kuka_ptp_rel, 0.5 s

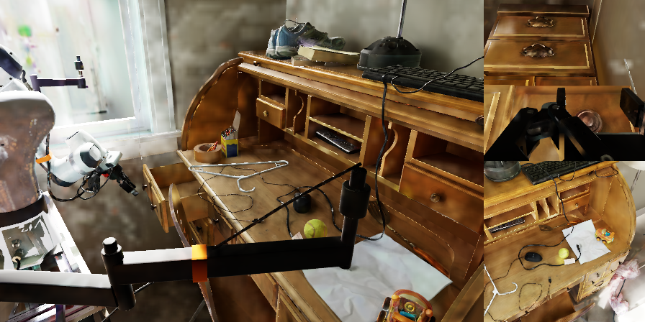R joints 96 69 -35 -119 24 183 69, 411 399 52, 53 -11 -84, 20 98 -1, 60. Camera 11 -854 751, 57 71 -41, 78 -62 0

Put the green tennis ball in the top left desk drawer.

PTP_REL {A1 -0.09, A2 0.05, A3 -0.07, A4 0.06, A5 -0.04, A6 -0.01, A7 -0.05}
GRIP(60.1)
